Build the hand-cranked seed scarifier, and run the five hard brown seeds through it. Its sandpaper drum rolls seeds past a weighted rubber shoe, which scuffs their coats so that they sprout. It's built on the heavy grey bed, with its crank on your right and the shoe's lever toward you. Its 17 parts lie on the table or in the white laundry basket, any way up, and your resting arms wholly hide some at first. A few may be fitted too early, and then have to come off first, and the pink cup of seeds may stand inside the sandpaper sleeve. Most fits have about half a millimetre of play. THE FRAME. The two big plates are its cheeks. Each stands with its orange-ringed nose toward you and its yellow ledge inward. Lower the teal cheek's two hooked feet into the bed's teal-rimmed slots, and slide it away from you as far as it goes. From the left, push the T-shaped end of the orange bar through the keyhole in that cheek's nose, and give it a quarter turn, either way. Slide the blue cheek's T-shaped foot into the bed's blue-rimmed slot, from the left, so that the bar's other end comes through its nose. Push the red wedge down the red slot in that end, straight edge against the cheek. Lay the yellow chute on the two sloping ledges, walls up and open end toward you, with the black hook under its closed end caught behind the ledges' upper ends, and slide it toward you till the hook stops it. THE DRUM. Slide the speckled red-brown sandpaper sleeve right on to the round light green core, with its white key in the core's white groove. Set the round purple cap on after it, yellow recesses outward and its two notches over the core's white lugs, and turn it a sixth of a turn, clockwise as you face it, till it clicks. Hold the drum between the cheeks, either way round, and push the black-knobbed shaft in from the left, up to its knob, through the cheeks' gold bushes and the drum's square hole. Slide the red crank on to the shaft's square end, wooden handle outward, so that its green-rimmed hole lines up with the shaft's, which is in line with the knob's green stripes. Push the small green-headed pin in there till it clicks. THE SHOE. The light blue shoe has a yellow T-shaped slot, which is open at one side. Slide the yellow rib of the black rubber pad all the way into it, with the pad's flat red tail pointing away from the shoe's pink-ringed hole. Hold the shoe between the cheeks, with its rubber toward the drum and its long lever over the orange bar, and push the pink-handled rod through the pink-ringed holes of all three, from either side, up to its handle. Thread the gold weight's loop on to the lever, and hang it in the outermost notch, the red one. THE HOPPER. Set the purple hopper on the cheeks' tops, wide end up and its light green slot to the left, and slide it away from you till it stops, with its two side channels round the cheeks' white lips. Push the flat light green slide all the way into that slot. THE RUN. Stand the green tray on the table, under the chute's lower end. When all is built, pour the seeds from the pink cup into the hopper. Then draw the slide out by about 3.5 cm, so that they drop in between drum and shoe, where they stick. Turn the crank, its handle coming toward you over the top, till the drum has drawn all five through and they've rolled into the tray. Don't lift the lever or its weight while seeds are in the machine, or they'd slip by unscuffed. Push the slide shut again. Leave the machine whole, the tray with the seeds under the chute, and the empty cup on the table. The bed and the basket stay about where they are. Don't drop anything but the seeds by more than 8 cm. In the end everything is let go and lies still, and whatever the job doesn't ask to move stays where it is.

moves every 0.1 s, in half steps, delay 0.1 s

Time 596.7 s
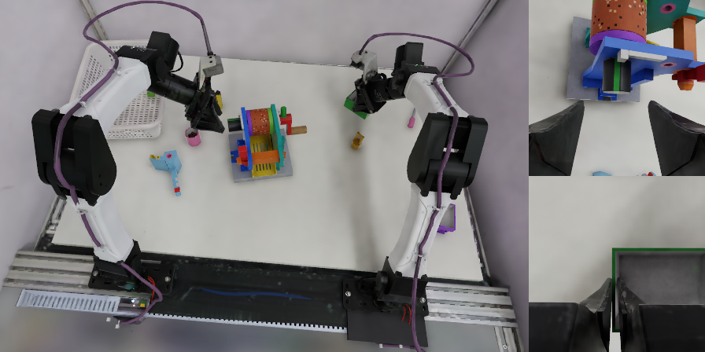C562 R569682411447571546566500575005 L476662375585552501519471406067

R480336483518488504496
R472348466514486506496
R465344456510486507496
R461328446513486507496
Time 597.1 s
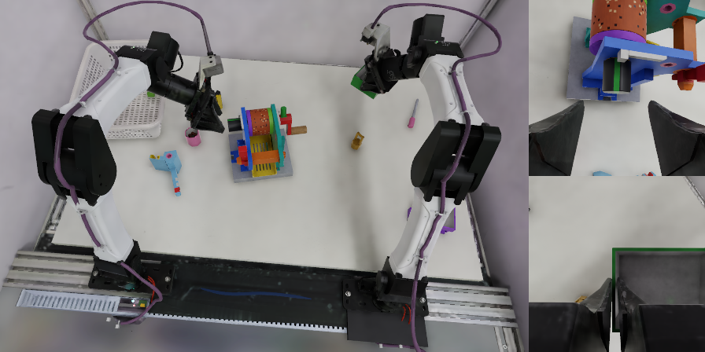C562 R567661411445567550564495577005 L476662375585552501519471406067

R465360450511488506496
R461360440511486506496
R458368426507484507496
R453360415508484509496
